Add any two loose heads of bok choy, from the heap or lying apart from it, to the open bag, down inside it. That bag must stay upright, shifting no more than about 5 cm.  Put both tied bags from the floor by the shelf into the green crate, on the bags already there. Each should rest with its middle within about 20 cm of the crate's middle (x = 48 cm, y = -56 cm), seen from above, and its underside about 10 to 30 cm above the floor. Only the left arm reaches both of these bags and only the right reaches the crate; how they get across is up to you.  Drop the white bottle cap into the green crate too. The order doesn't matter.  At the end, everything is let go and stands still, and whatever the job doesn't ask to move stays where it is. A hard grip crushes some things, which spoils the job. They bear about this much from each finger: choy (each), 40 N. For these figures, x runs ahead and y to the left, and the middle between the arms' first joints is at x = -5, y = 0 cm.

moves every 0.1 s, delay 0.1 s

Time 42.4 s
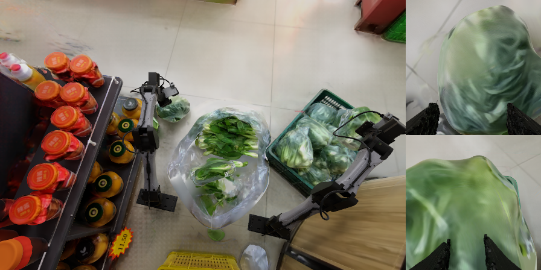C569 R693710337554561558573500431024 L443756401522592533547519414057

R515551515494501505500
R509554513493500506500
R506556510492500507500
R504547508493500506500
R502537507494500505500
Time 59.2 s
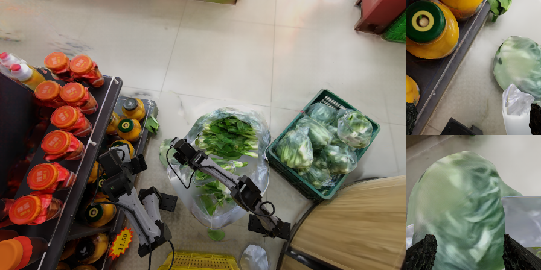C569 R462761323456580540567500574056 L419713295487585550595496531094

R480490501503494504500 L492489513507500504500
R486490500502496503500 L494492510505499503500
R489491499502496503500 L495494506504499502500
R490492499502496503500 L497497503
R490494498502496502500 L498499501
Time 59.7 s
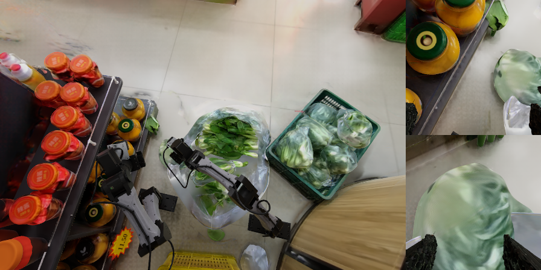C569 R458761324453579540565500576056 L417710299485581556596497529094

R491494499501497502500
R492494500501498502500
R495497500 L500501498
L500501498
L500501498
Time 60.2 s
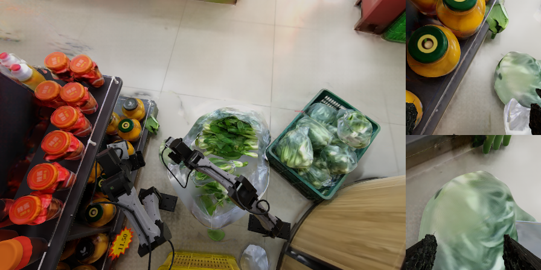C569 R455759323450577540563500578056 L417709300484581557595498530094

L501501498
L501501499
L501501499
L501501499
L501501499
L501501499
